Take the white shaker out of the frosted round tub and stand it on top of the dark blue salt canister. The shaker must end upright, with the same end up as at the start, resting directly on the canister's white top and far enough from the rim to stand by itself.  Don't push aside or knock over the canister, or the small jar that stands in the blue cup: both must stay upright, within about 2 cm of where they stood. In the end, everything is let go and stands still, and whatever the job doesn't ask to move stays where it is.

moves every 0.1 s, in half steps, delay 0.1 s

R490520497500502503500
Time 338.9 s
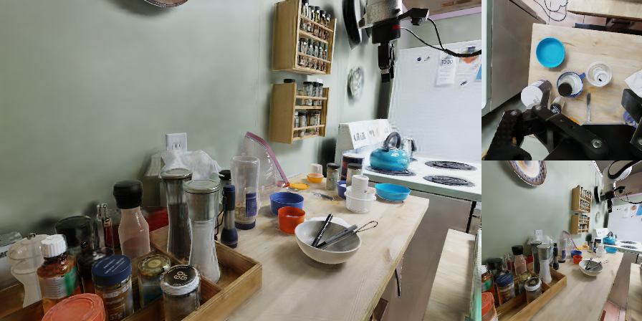C513 R617485457521598507443518420085e665424351

R483540493499502506500
R467576489499506508500
R455604485496508512500
R448632483496510515500
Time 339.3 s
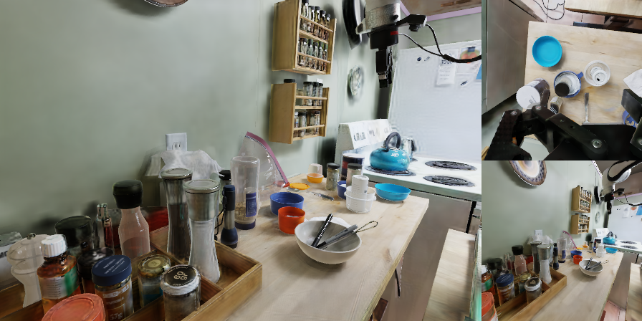C513 R615491456519598506443516420085e665424351

R446650479496512518500
R449658480497514520500
R455662481495514521500
R461662483495514521500
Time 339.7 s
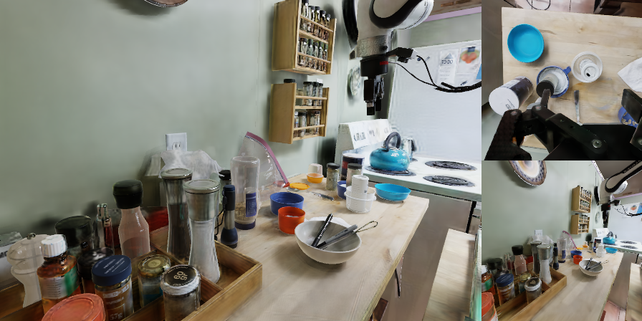C513 R607513454512599503438510422085e663423354

R465662485495514521500
R475648489497514517500
R481634494498512514500
R488604496498510511500
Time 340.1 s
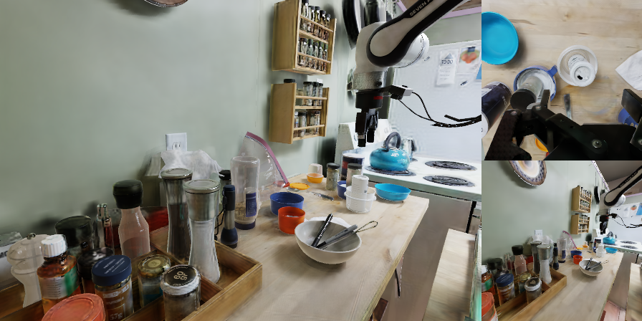C513 R602537451504600501434503425085e659422360

R490580500500506507500
R492544503501504504500
R492520503
R492504503
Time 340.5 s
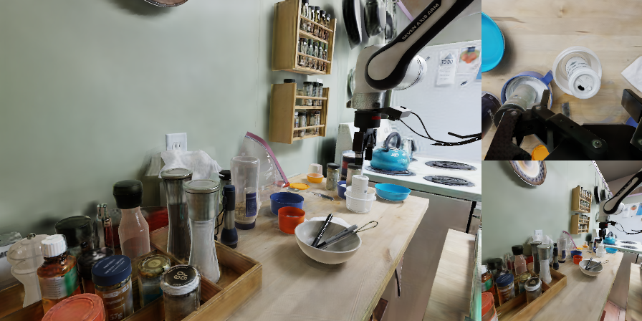C513 R602549451502600500433501426085e655422366

R494498502
R494498502
R496498501
hold
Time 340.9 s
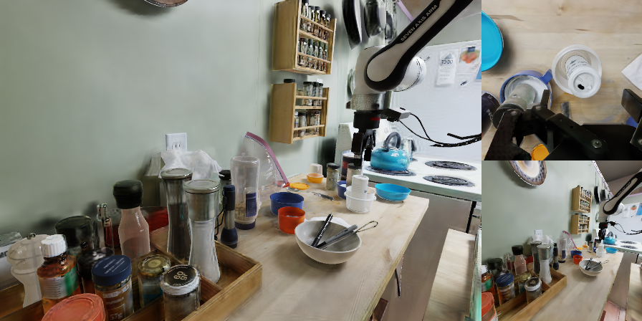C513 R601549451501600500432501427085e654422366

hold
hold
hold
R498518497
R495538493
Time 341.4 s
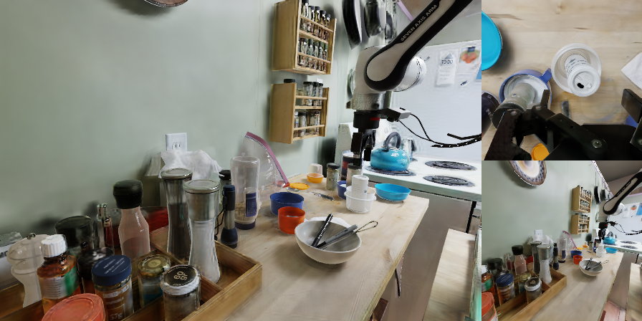C513 R601549451500600500432500427085e654422366

R498558494
R499566496
R500564500
R500554503
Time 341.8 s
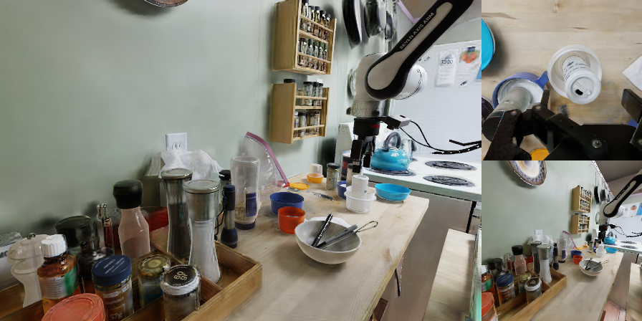C513 R600556450499600501432500427085e652422369

R499540506
R499532506499500498494
R501528504499500498494
R501526504499498498495
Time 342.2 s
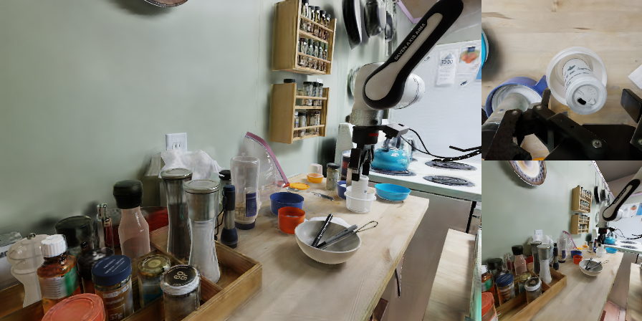C513 R600561450500600501431500428081e649422373

R500528503
R500524503
R501522502497498500490
R501522502497498500490
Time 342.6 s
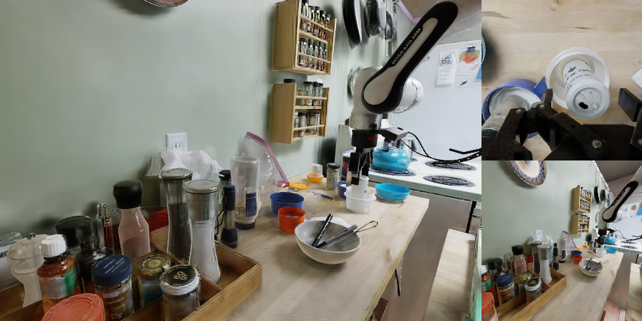C513 R600564450500600501431500428077e647422375

R502516503499496498493
R502512503
R501510504
R501508504
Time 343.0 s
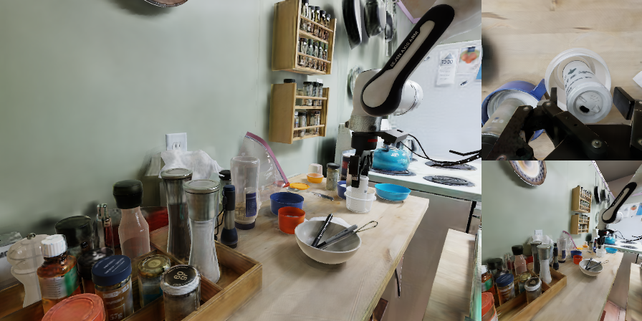C513 R600565450500600500430500429068e646422376

R502508503
R502506503
R501504504500498500460
R501502504500498500460
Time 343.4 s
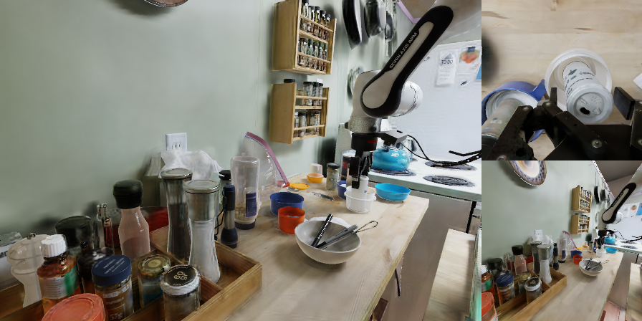C513 R600566450500600500431500427067e645422376

R501500504500500500460
R500498503500500500460
R500498503500500500460
R500498503500500500460
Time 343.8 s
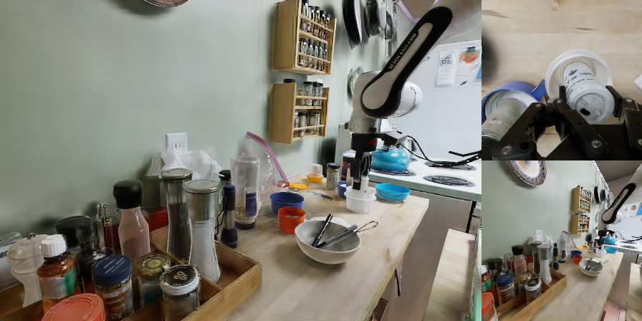C513 R600567450500600500432500427049e645422377

R500498503500500500460
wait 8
R502480499
R502460499
R502424499
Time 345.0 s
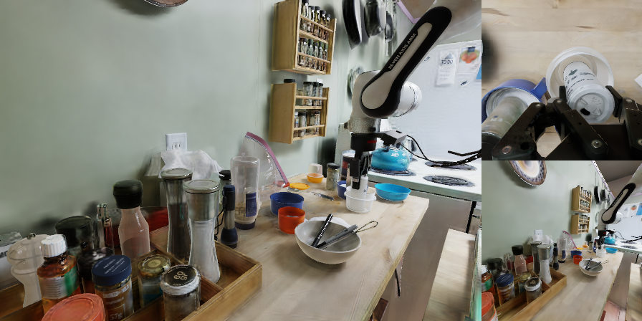C513 R600566451500600500432500427049e645422376

R504392495
R506360498
R512338499
R522334517
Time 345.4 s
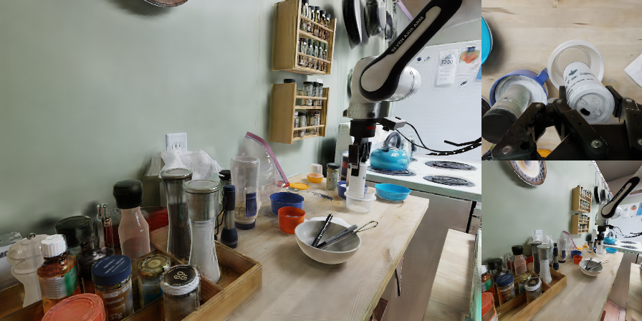C513 R599553452499600499432498427049e651422370

R529338534
R538362564
R546384590
R555424616500500493490
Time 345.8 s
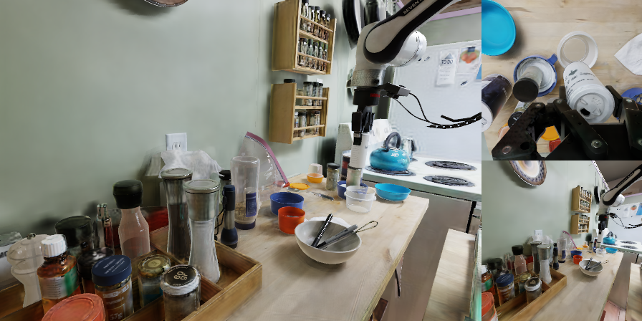C513 R601530458497600500432498427049e658422362

R558452633499500491490
R557482646497500490490
R553500654496500491490
R547510656494500492490
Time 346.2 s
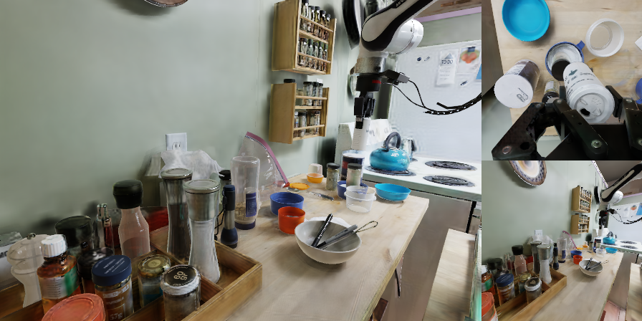C513 R609521477497600502431499427049e655422369

R542514656493500493490
R536518641494500495490
R530524628495500493490
R519528597495500493490
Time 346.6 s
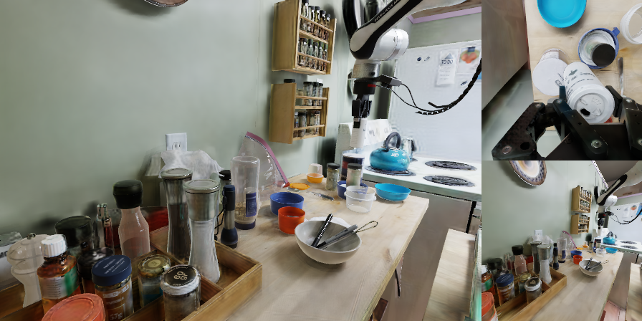C513 R617523498498600502431500427049e645424384

R511530568495500496490
R502520538495500496490
R498508518
R497496507
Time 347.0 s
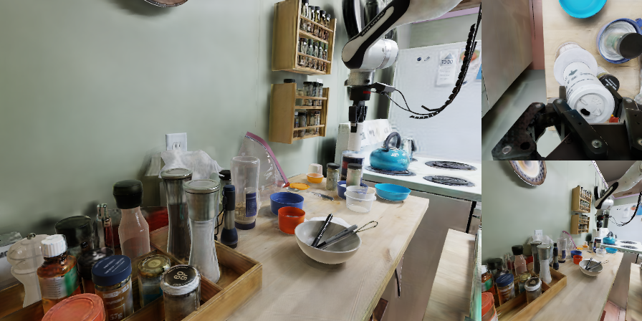C513 R619528509500600501432501427049e639428394

R497490500
R498490497
R499494498
hold
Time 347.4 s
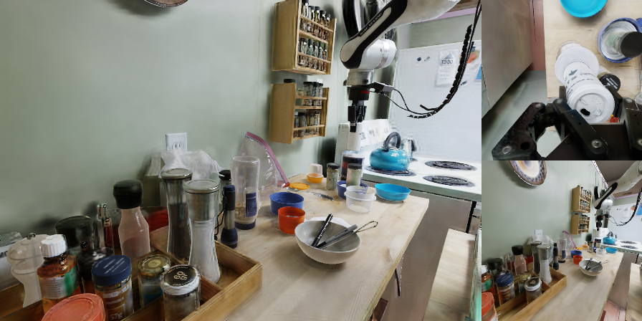C513 R619527509500600500432500427049e638428395

hold
hold
hold
hold
R502510499
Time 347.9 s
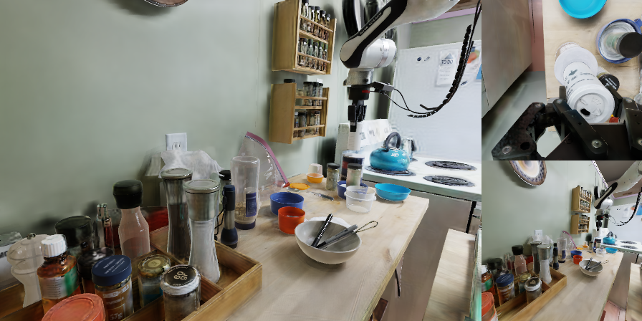C513 R619527509500600500432500427049e638429396

R502516496
R504520495
R502518496
R502520496
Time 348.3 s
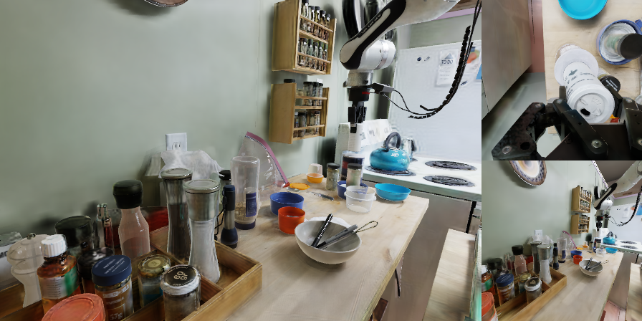C513 R619528509501600499431500427049e638429396

R500522497
R500522497
R500522497
R499520498
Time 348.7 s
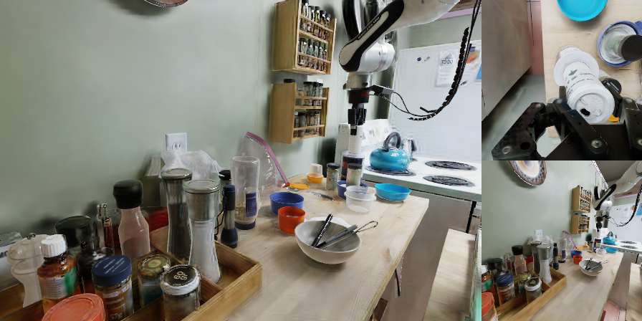C513 R620530509501600497431499427049e637429397

R499516498505498504490
R499512498507498503490
R500510500507498503490
R499508498507498503490
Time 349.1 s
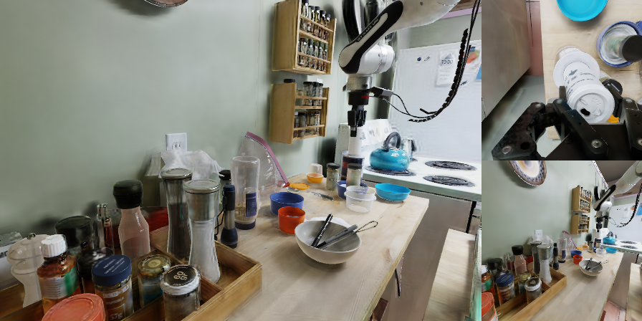C513 R620532509501600497431499428049e637430398

R499508498506498501490
R499508498
R499506496
R499504496
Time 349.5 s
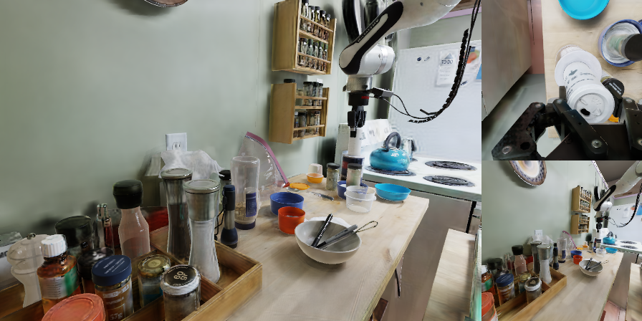C513 R620532509501600499431500427049e637429397

R500504493
R498504494
R498504494
R498504494
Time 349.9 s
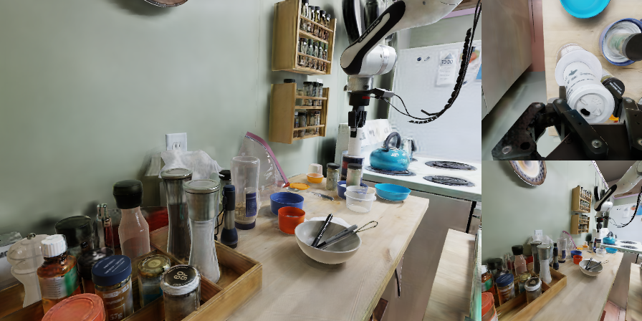C513 R620532509500600500431500427049e638429396

R499504496
R499504496
R499504496
R499504496497500500536
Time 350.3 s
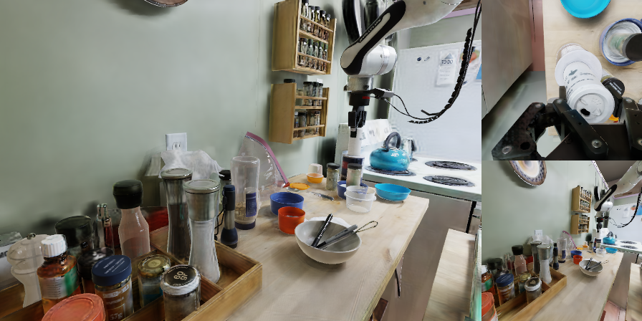C513 R620532509500600501432500427049e638429396

R499502496497500500536
R499502496497500500536
R501496502500502500527
R505478507500502500518
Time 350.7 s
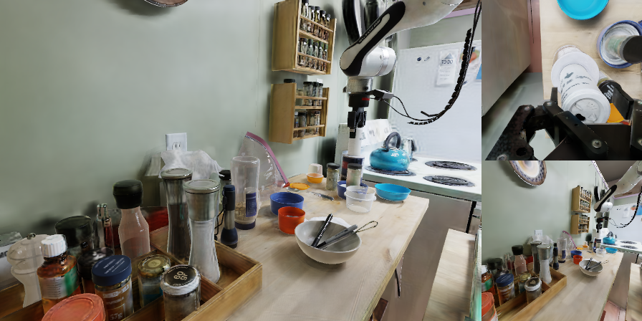C513 R619534507500600499432500426071e638429396

R506464508501502502509
R506434508
R506408508
R508388504
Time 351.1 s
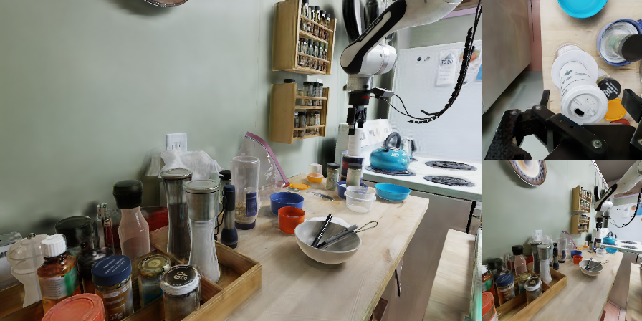C513 R619531508499600500432500426085e638428395

R510376503
R511392502
R512410504499504496500
R512442504498504494500
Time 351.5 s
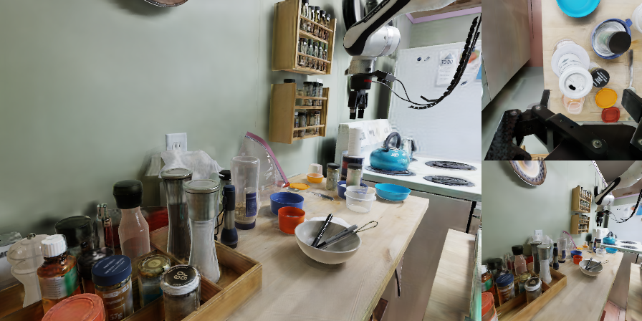C513 R618515508498600501433499426085e641427392

R512468504497504495500
R511484505497504495500
R511490505497506495500
R509490506497506495500
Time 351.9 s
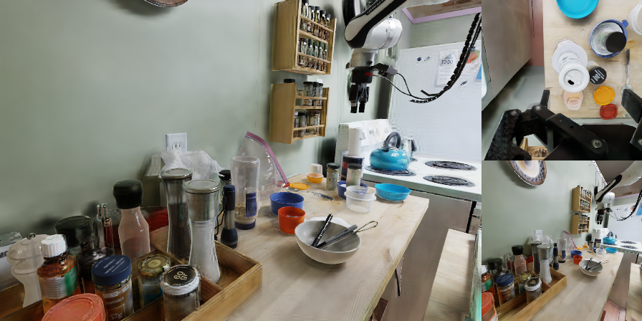C513 R618511508498600501433499426085e641426391

R509490506497504495500
R509490509499504496500
R507494510
R505498507
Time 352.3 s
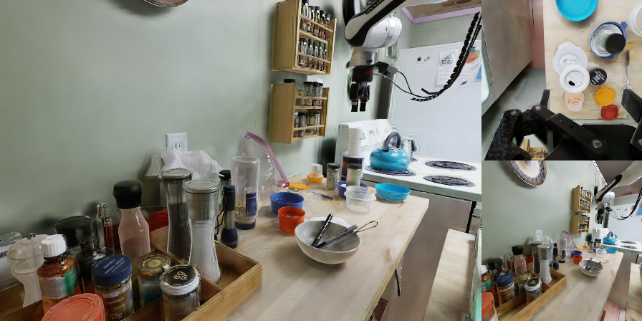C513 R619510508499600500432500427085e641426391

R501502504
hold
hold
hold
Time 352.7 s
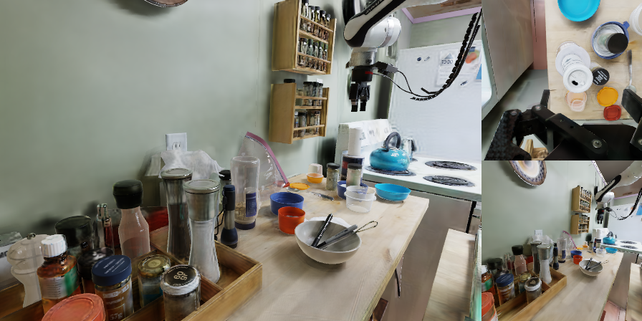C513 R620510509500600500431500427085e641427392

hold
hold
hold
hold
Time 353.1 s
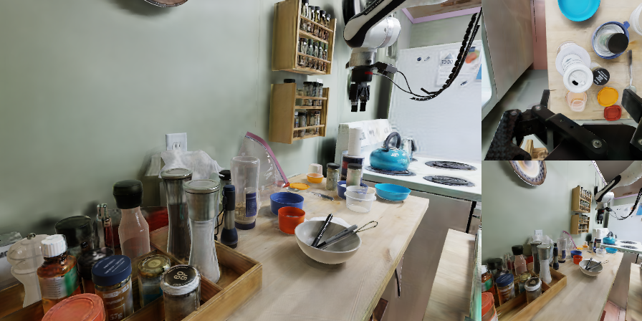C513 R620510509500600500431500427085e641427392

hold
hold
hold
hold
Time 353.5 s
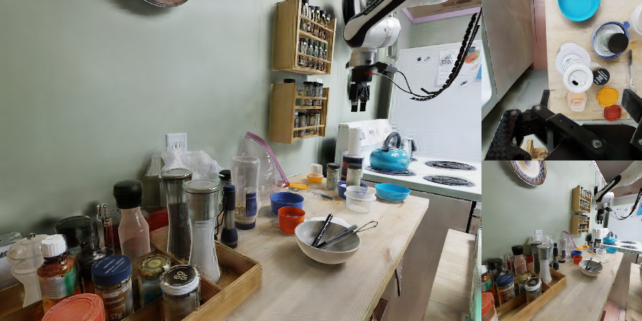C513 R620510509500600500431500427085e641427392

hold
hold
hold
hold
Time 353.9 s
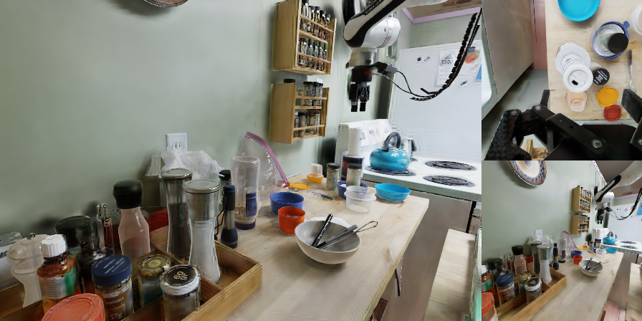C513 R620510509500600500431500427085e641427392

done
